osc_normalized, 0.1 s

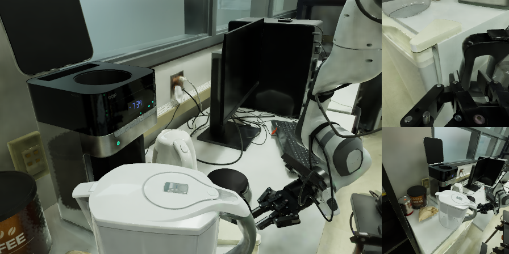R 446 -83 105, 71 59 -37, 62 -78 -5, 34. Camera 407 512 654, 31 -84 -44, -94 -35 0

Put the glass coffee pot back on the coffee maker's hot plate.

[0.018, 0.015, -0.008, 0.000, 0.000, 0.000, 0.22]
